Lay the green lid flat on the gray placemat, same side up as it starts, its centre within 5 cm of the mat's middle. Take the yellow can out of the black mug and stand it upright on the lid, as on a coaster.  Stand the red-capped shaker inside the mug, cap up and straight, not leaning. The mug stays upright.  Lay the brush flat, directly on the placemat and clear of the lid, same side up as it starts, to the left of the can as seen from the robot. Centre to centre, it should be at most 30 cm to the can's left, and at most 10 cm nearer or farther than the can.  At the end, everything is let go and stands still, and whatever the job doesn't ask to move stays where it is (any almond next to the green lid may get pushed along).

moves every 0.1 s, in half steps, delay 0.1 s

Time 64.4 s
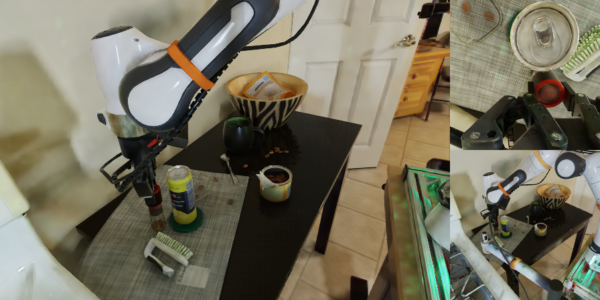C535 R451613368500600500510500401039e559497356

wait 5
R492468503
R484436507
R472392512
R465360518
R473346537
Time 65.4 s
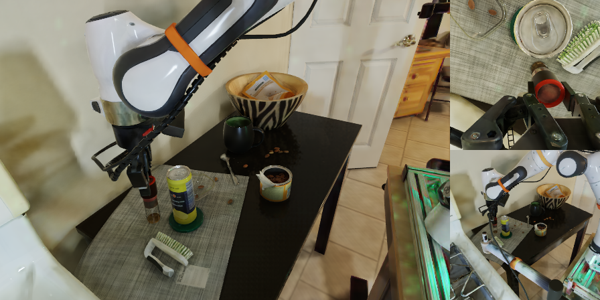C535 R448602369499600500510500400039e561495357

R481346553
R512372580
R536396600500498496490
R553434600500496496490
R559460590498496495490
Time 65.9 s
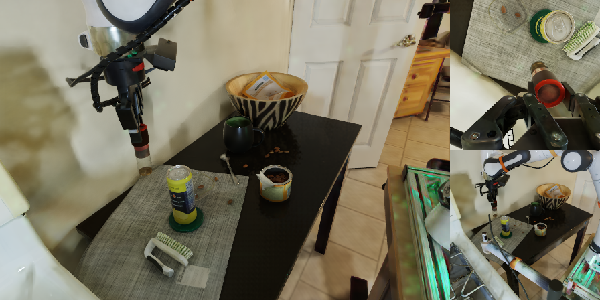C535 R449577384498600501510501401039e567490360

R565478575498496495490
R555488547498496495490
R556490543498496495490
R558488549
R563486559
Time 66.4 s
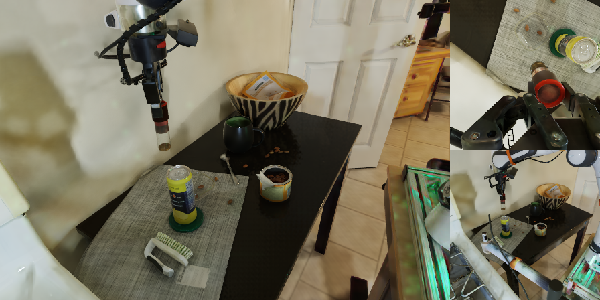C535 R457574396499600501512502401039e572486363

R554488549
R555488552
R557490552496498499490
R560490560
R548492549496496500490
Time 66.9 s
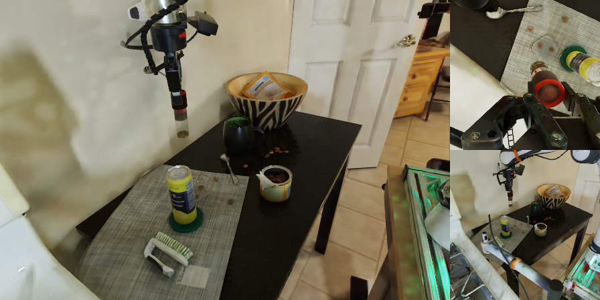C535 R467572409501600502513501401039e577483365

R549492549
R549494549
R553494557
R542494546
R543494549496498505490
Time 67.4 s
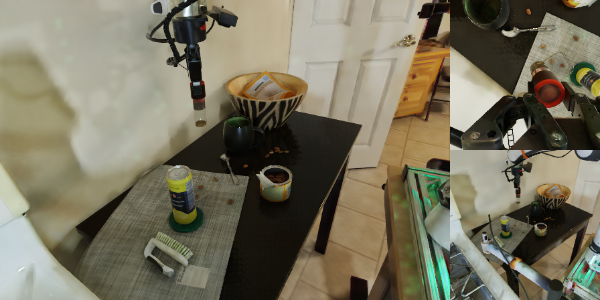C535 R479571422502600501514501401039e583480367

R544496552496496505490
R550496558496496505490
R539498548
R541496548
R542496551
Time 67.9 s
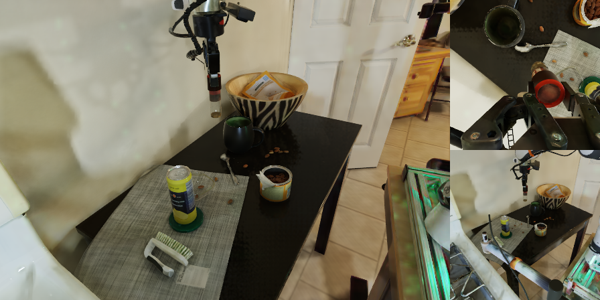C535 R488571433502600501516501401039e586479369

R546496559499498504490
R537496549
R536504551498496506490
R537510553498496506490
R540514556498496506490
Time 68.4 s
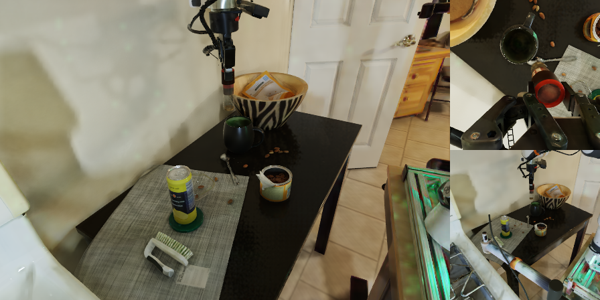C535 R498572445502600501517501402039e589478371

R535512548
R521522534
R507528520
R498532510
R495532509
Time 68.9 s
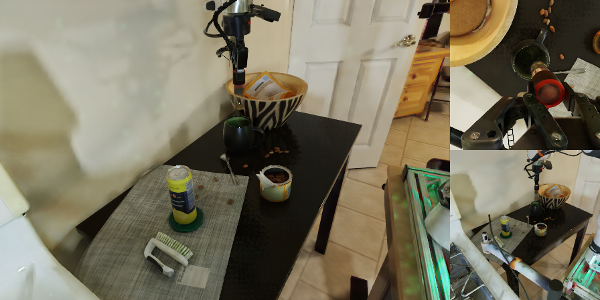C535 R505575452502600501518501402039e590478373

R492528510
R491526512
R490524513
R489524513
R488524515
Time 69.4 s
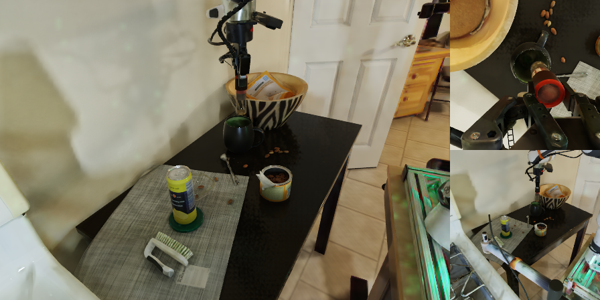C535 R507580452502600501519501402039e590478373

R489520513
R487516512
R485510511
R484506509
R484504509
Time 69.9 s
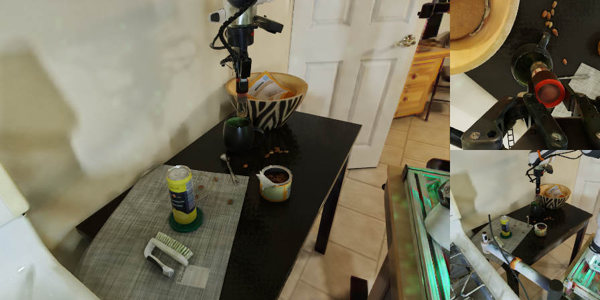C535 R507582453502600501519501402039e590478374

R484504509
R486504509
R488504508
R491500507
R493498506
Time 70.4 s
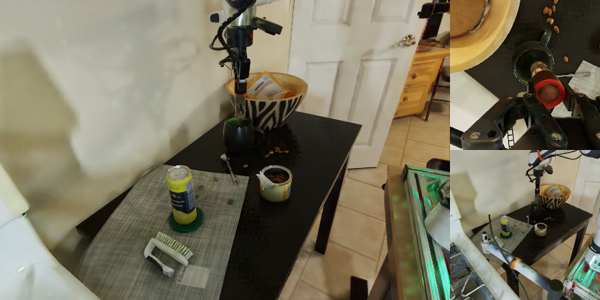C535 R506583453500600500518500402039e589479375

R495498502
hold
hold
R503500497
R503500497
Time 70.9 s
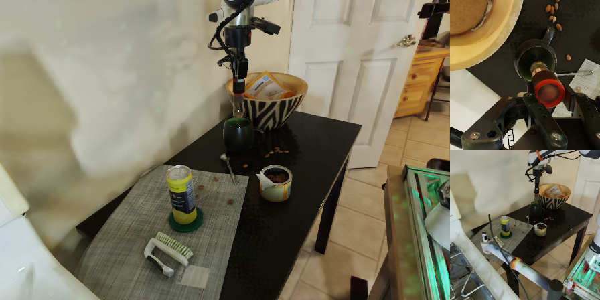C535 R505583454500600501518501402039e588480375

R503500497
R503500497
R503500497
R503500497
R503500497
R501528496
R498558495
R498562495
R496580499
R496584500
R495584502
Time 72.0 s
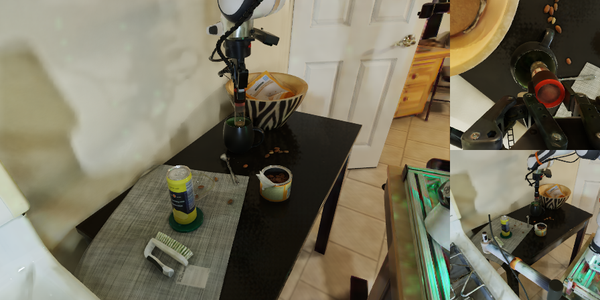C535 R505593453502600499518499402039e585482377

R496576500
R494552500
R494540500
R493532497
R494530498
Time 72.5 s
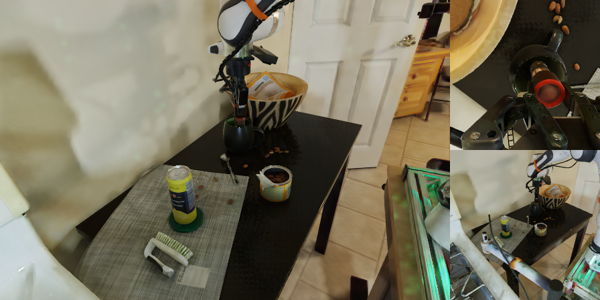C535 R505604454502600499518499402039e581485379

R494530498
R494528498
R494522498
R494522498
R494520498
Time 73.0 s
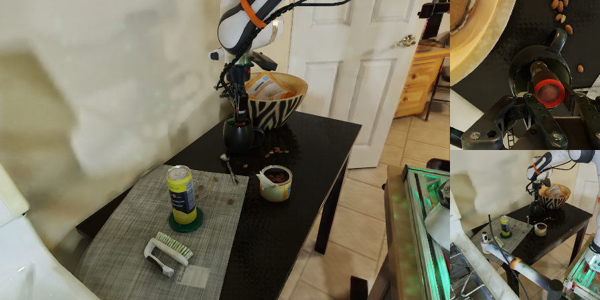C535 R505608454502600499518499402039e579486380

R494522498
R494518498
R495512496
R497508497
R496504499
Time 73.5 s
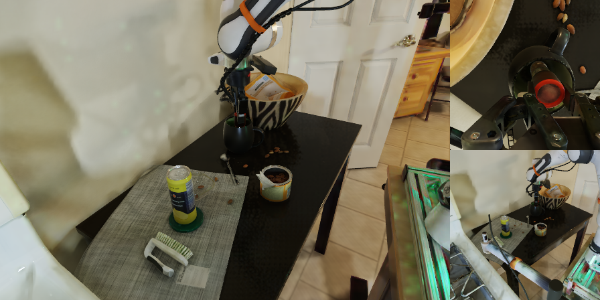C535 R505611454502600499518499402039e578487381

R496502499
R496502499
R497502497
hold
R503498497
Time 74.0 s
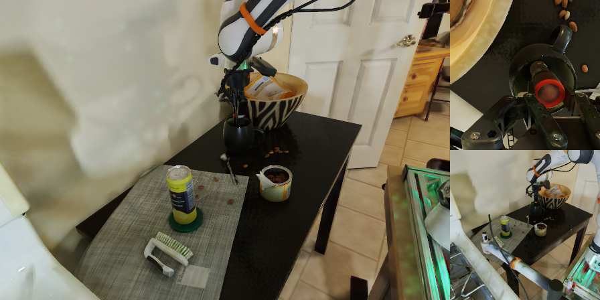C535 R504611454501600500518500402039e578487381

R503496497
R503494497
R501494496
R501494496
R501496498
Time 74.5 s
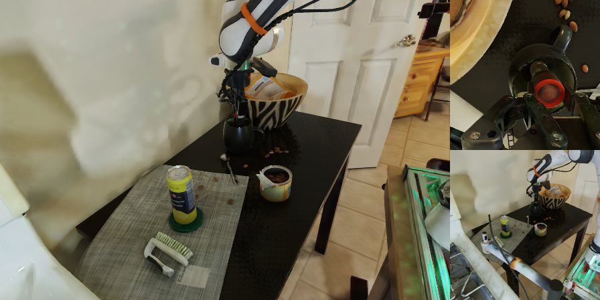C535 R505611454500600500518500402039e579487381

hold
hold
R502500501499500497519
R500500500499500497519
R500500500499500497519
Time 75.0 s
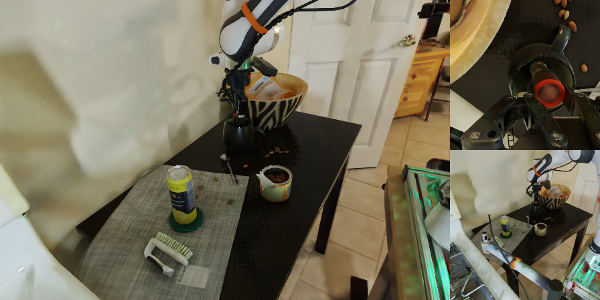C535 R505611453500600500518500402043e579487381

R500500500499500497511
hold
hold
hold
hold
